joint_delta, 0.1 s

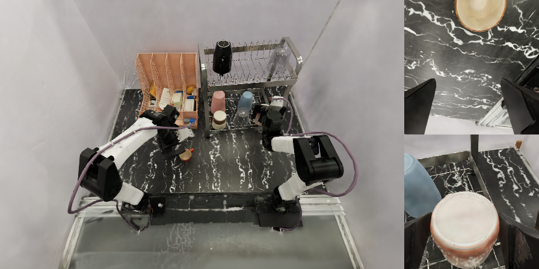R joints 7 94 35 50 19 4, 445 -299 137, 97 -20 -13, -20 -98 -1, 86. L joints -27 87 69 -67 6 41, 229 191 121, 5 -14 -99, -94 -35 0, 88. Camera -125 11 849, 51 2 -86, 0 -100 -3

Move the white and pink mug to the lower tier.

R496502504484498500459
